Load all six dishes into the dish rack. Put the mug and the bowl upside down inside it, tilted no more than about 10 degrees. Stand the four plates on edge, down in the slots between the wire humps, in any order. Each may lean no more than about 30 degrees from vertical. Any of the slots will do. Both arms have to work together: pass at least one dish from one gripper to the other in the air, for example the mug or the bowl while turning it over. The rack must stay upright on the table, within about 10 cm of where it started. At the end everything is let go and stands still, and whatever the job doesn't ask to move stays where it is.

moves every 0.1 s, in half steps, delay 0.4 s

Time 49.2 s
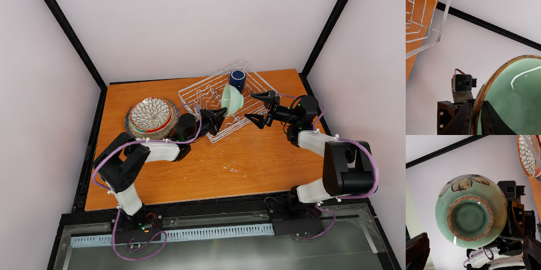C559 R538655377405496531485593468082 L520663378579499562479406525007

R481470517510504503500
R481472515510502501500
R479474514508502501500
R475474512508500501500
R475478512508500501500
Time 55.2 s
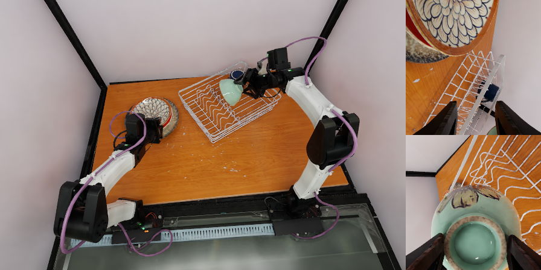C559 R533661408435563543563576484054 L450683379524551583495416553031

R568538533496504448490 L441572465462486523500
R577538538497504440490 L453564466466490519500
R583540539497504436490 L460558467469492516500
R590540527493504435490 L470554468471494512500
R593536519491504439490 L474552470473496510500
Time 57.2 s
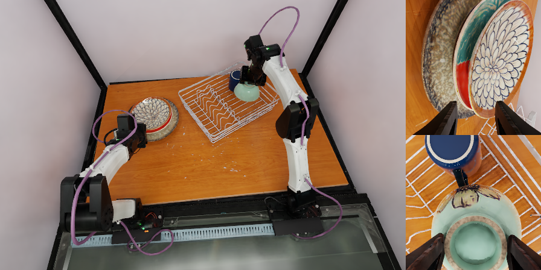C559 R548675425498592540599507489054 L430694376500571571500429571031

R537502495496506494490
R530500496496504496490
R518500497
R506498496
R496498498
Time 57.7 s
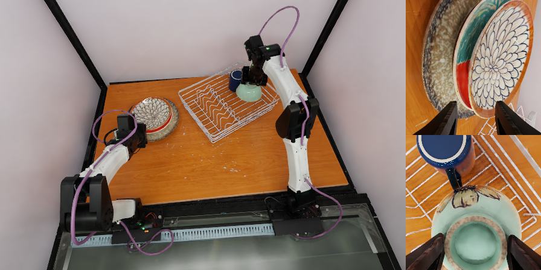C559 R551675424502592539599502488054 L430694376500571571500429571031

R494496500
R494496500
R494496500
R496496500
R496496500
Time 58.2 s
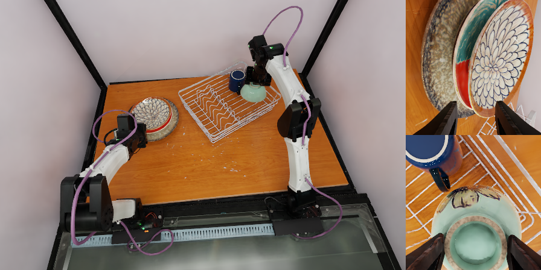C559 R555676424505593537599500486054 L431694376500570571500429570031

R496496500
R496496500
R496496500
R496496500
R495506508508500503490 L502502504
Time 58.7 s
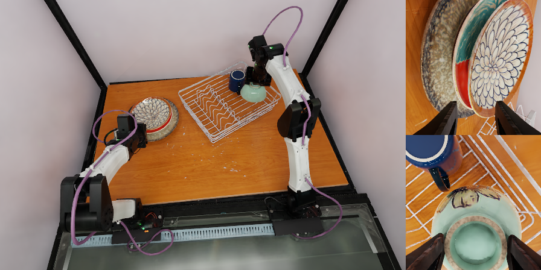C559 R555676424505593537599500486054 L431694376500570571500429570031

R495518516514500505490 L503504510
R499542514516500505490 L507512519
R503546518521500508490 L510520523496500500500
R500526524523500508490 L508522521
R498520526521500508490 L508518523
R497512532521500508490 L504506526
R500516524518500505490 L504502528
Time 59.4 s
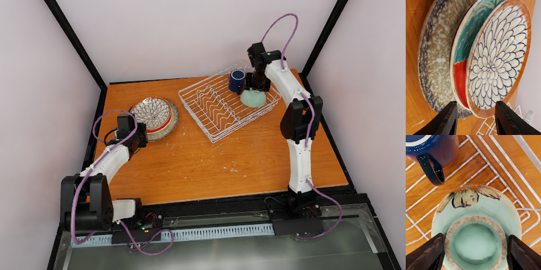C559 R556684422506593535599499486054 L431694377500570572499428570031

R503510518514500503490 L502500526
R503506518512500503490 L502498526
R503500518510500503490 L502496526
R503500516510502503490 L502498526
R505500512508502503490 L502498524
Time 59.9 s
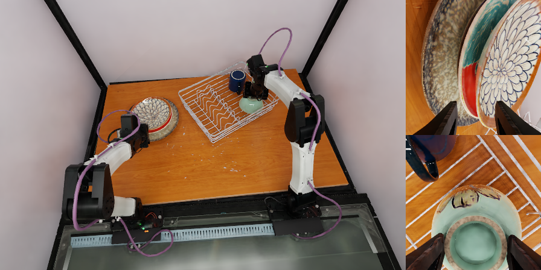C559 R555695421504592538599501487054 L432700378501572569498431572031

R505502510506502502490 L502496524
R505502508 L500496524
R505504508 L500498524
R506506506 L500498522
R506504504 L500496520
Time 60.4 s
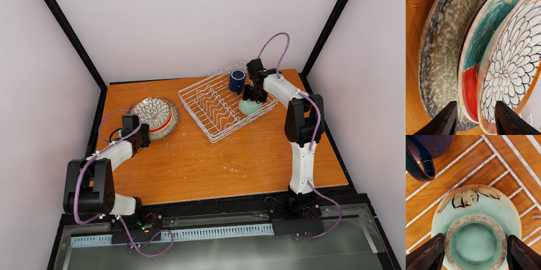C559 R555698422504592540599502487054 L432701380501572569498431572031

R506504504 L501492518
R506506504 L501492518
R506506504 L501492516
R506506504 L501492516
R506506504 L501492514
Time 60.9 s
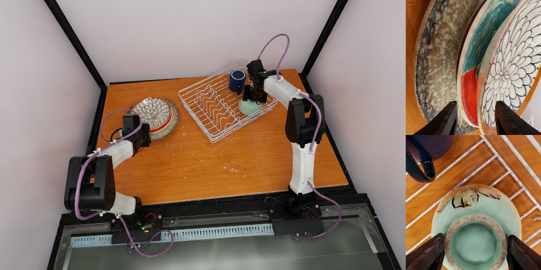C559 R555699422503591541599502487054 L432702381501572570498430572031

R506506504 L499490512
R506504502 L500494506
R502506500
R500506498
R498506496
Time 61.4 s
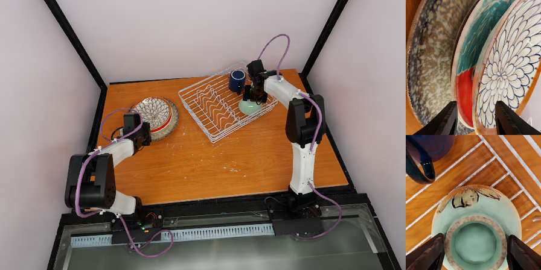C559 R556699422503591542599503487054 L432702383500571570499430571031

R498506496
R498506496
R498506496
R498506496
R498504496
R498506496
R498504496496500500515 L500502500498500500480
R498504496496500500515 L500500500498500500480
R498504498496500500514 L500500500498500500488
hold
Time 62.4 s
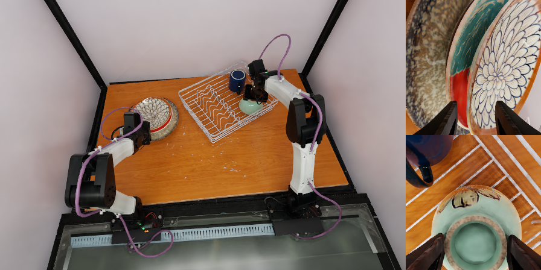C559 R556698423503590543599503486054 L432701383500571570499430571031

hold
hold
R500502504 L500506506
R500502504 L501514514
R500492498 L500522520
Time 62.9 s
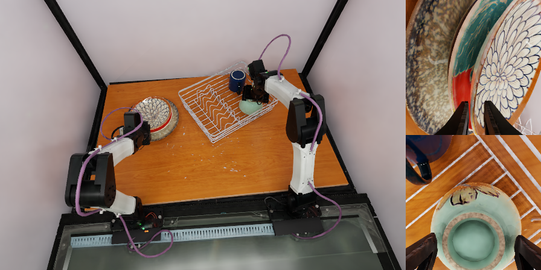C559 R556699422503591542599503486068 L432702383500572570499430572012

R499480492 L500526522
R493450481502496500500 L501516516
R490424473504492500500 L499504512
R490424477506492502500 L499496510
R478398476514482505500 L499496508506500500488
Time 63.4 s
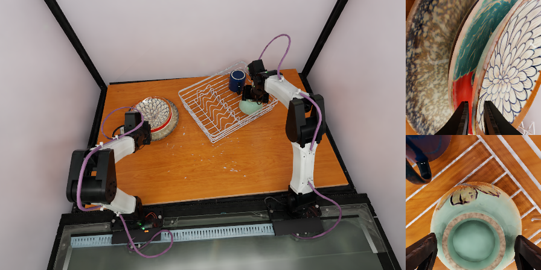C559 R556699422503591541599503486068 L432704384500573569499431573012

R464384475517472507500 L500498504504500500488
R462392475518470505500
R452390470517462507495
R448394470519456508495
R452406472517460507500
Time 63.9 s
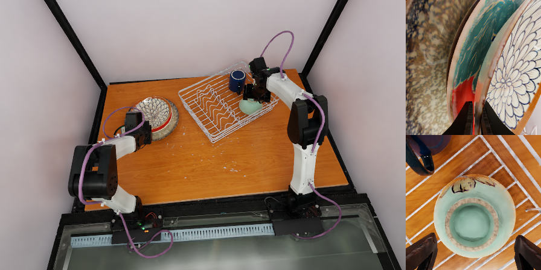C559 R556693419502592540599503488068 L432706386500572569499431572005

R448400472521456508500 L500490504
R444396470521452508500 L500480506506500500496
R448408472519458508500 L499478508506500500496
R444396468523454510494 L499448516514500501496
R441390461525450510494 L500416526520500500496
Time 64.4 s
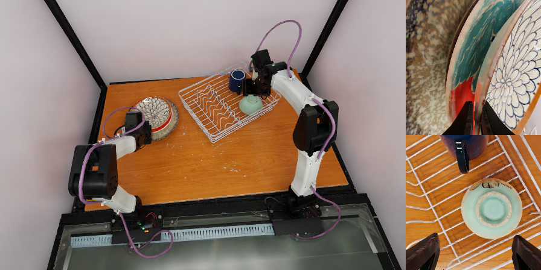C559 R550679415490589545599507507064 L432706386500572569499431572005

R437378453527442512494 L501388532530502502496
R436366449531440514500 L501360538540502505496
R436364443531438514500 L505346539555506510496
R452398452525452512500 L505360541551506510496
R452402448523452510500 L507362537559508515496
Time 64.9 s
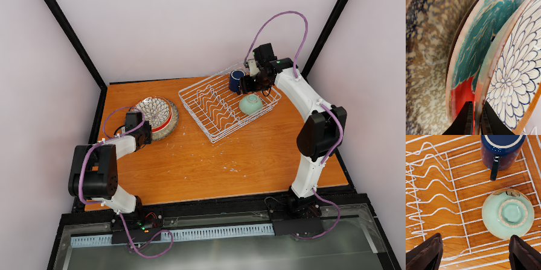C559 R543668411476584548595510530058 L432705386500573569499431573005

R446408446523448512500 L512370529563512519496
R438396441527442512500 L517370519568514523496
R426390440531438514500 L529360514572518526496
R420392440533438517500 L537344517578518526496
R438418449525452512500 L526354522571514522496
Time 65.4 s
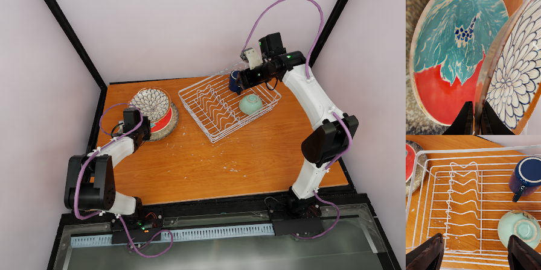C559 R535651406457576549582511556056 L433694387500563577503423563005

R435432455523454512500 L534348523573514520496
R433440461521454512500 L543346519575514520496
R432448467521458512500 L559346513578514522496
R446466476515466509500 L549358510569512515496
R458484479510472505500 L554352508573512514496
